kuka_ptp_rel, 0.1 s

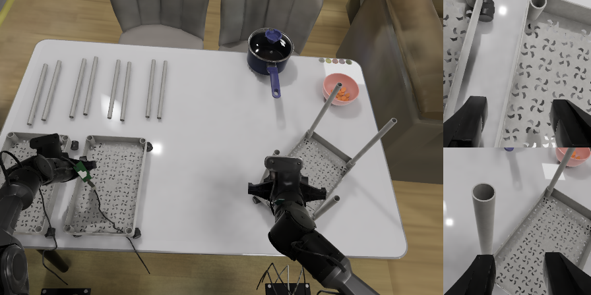R joints 42 69 -59 -47 55 64, 296 -181 259, 74 -14 -66, -4 -99 16, 33. L joints 13 96 -54 -17 32 11, 350 346 99, 47 -2 -88, 20 -97 12, 45. Camera -3 -2 919, 48 -4 -88, 5 -100 8

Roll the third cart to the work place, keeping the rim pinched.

R: PTP_REL {A1 -3.86, A2 1.63, A3 -1.31, A4 2.74, A5 -0.07, A6 -5.15}
R: GRIP(32.7)
L: PTP_REL {A1 -0.12, A2 -1.02, A3 0.18, A4 -0.26, A5 1.11, A6 -3.83}
L: GRIP(51.1)
